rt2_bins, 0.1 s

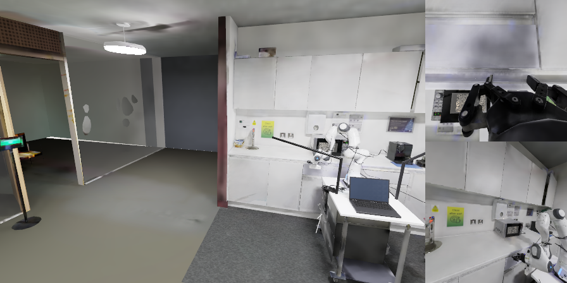R 316 393 -35, 89 0 -47, 0 100 0, 88. Camera -2714 901 913, 94 27 -23, 28 -96 0

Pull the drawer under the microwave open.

0 134 128 126 128 128 128 0
